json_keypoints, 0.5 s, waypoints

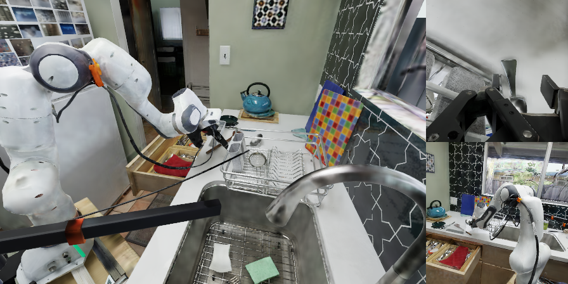R 667 -178 305, 53 -26 -81, 43 90 -1, 53. Camera -7 -683 796, 66 57 -49, 65 -76 0
{"arm": {"points": [603.5, -147.0, 401.4, 651.7, -210.7, 304.8, 682.9, -144.8, 304.3]}}

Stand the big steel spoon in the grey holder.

{"arm": {"points": [642.6, -161.6, 350.9, 695.3, -227.9, 258.5, 727.4, -162.7, 258.6]}}
